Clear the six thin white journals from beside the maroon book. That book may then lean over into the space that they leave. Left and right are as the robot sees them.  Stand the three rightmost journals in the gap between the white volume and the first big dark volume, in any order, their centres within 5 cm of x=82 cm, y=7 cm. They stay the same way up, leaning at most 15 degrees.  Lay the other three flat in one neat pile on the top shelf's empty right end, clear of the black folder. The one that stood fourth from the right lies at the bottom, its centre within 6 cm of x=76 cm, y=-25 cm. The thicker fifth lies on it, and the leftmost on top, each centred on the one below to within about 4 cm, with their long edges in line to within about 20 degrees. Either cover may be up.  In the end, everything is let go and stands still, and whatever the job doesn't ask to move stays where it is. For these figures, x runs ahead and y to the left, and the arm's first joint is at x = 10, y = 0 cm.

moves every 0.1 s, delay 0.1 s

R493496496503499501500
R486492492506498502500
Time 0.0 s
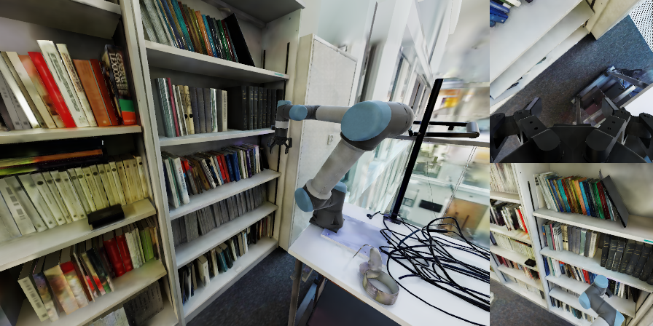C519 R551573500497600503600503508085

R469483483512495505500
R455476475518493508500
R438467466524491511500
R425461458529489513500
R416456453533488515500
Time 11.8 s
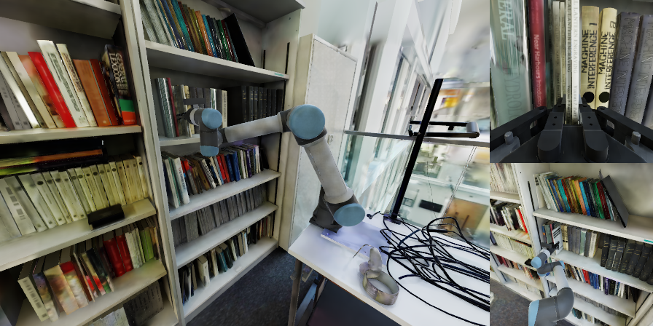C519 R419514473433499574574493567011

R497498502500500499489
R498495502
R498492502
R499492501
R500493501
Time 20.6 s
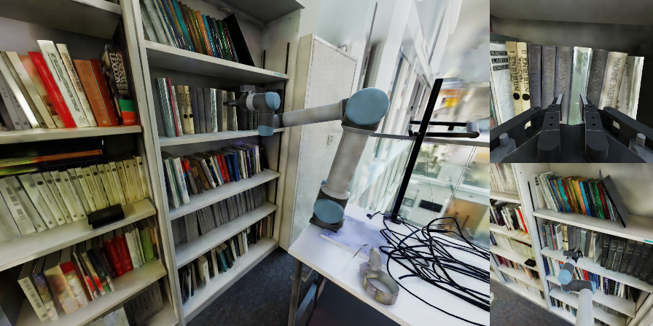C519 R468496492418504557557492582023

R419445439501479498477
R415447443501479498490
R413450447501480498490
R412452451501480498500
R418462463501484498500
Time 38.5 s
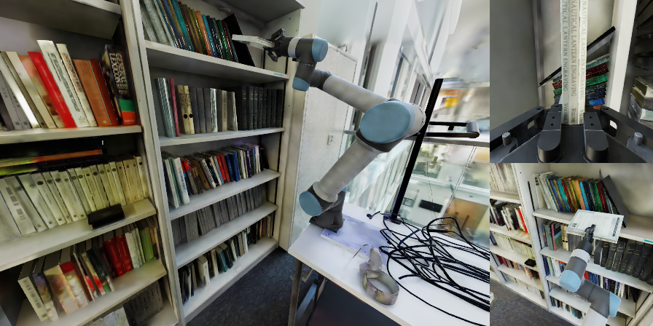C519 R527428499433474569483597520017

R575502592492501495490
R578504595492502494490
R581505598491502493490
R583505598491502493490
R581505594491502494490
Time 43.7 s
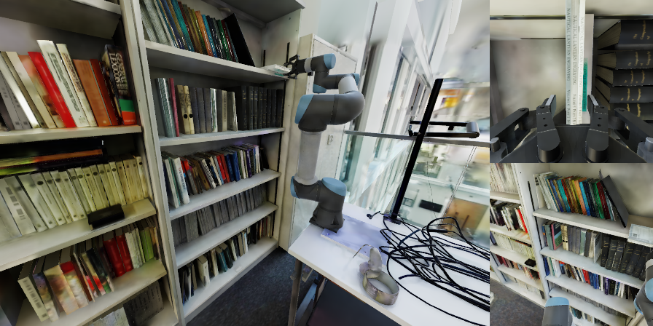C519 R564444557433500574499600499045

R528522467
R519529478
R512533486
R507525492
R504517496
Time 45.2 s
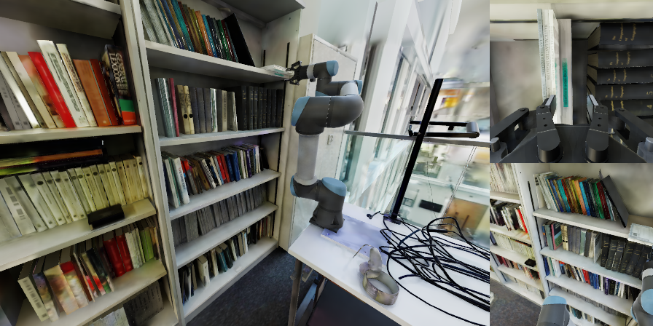C519 R564453557433500574499600499045

R479498524
R481498522
R483498519
R484499518
R488499513
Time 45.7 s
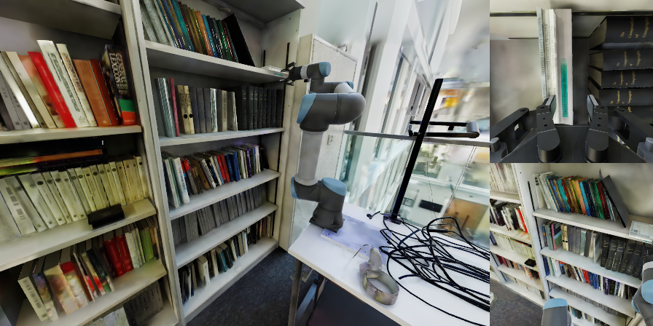C519 R557452565433500574499600499045

R492499509
R496499505
R498499503
R499499501
hold
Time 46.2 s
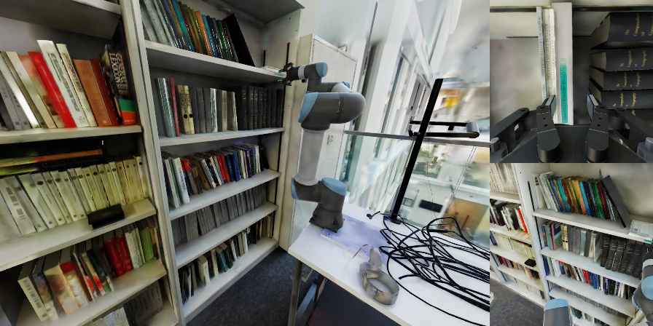C519 R555452567433500574499600499045

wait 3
R501499499
R501498500
R500498501
R499498502
R498499503
R497500504
R497500504
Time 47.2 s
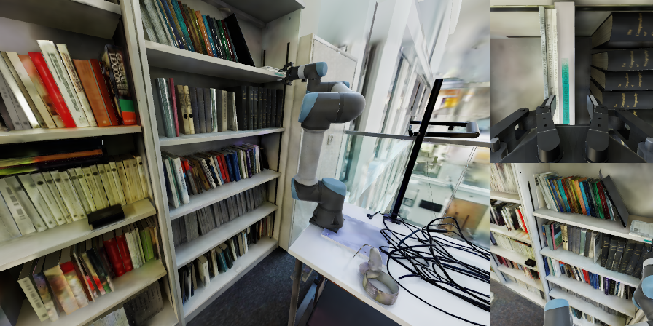C519 R555452567433500574499600499045

R497500504
R497501504
R496501504
R495501506
R493501508
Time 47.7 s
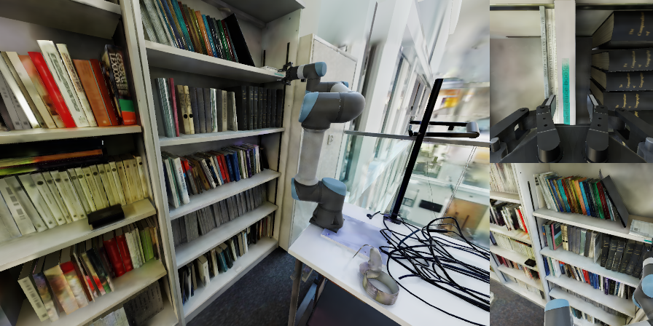C519 R554452568433500574499600499045

R491501510
R490501512
R490501512
R490501512
R492501510
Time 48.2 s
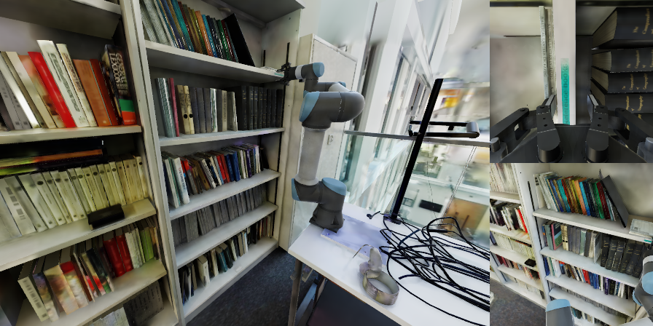C519 R552452571433500574499600499045

R494501507
R496501505
R498501503
R499501502
R499501501
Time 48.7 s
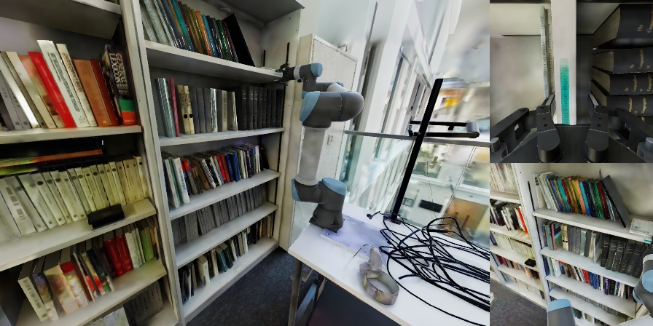C519 R550452573433500574499600499045

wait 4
R506501494
R511501488
R521500476
R530499467
R538493457500500500540
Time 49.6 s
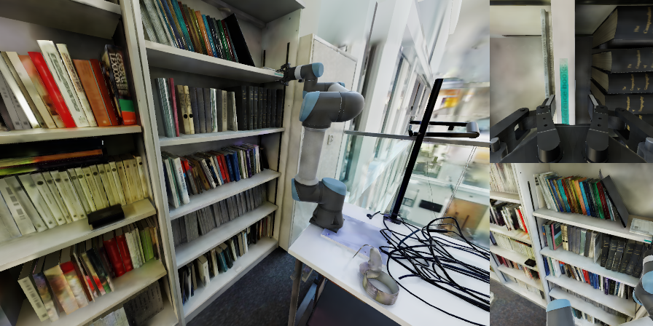C519 R552452570433500574499600499045

R544488451500500500540
R546483448500500500540
R546480447500500500540
R539481454500500500526
R532484461500500500512
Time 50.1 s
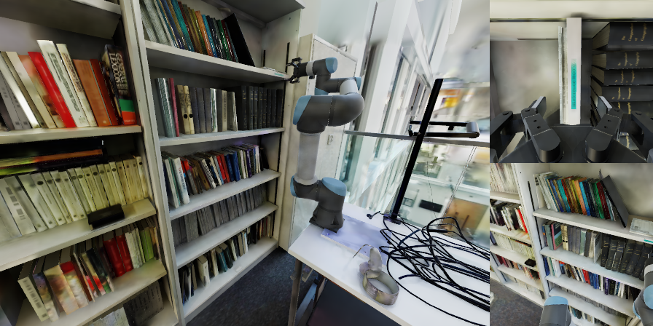C519 R565448557433500574499600500079

R521489474
R513493484
R507497491
R503498495
R502499497
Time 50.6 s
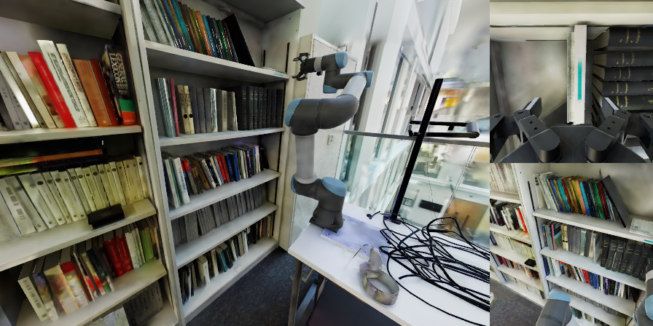C519 R571445549433500574499600500085

R501499498
hold
hold
hold
hold
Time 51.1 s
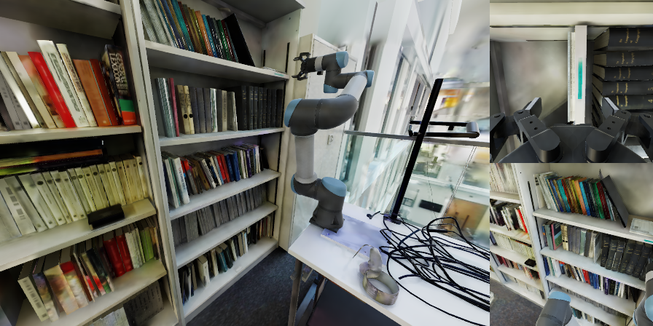C519 R572444549433500574499600499085

hold
hold
hold
hold
hold
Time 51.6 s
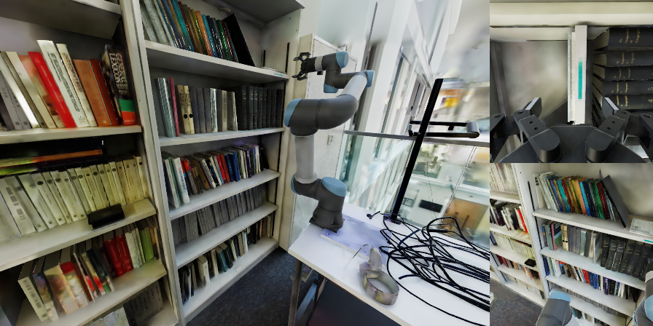C519 R572444549433500574499600499085

hold
hold
hold
hold
hold
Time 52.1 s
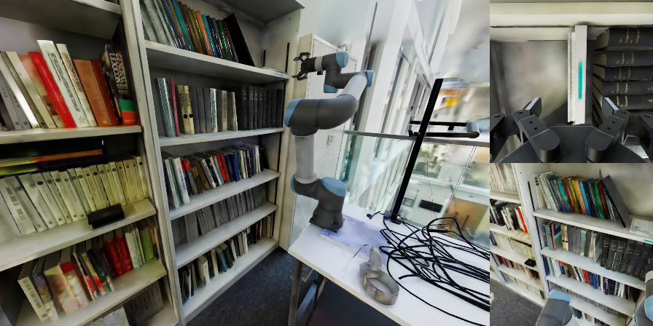C519 R572444549433500574499600499085

done
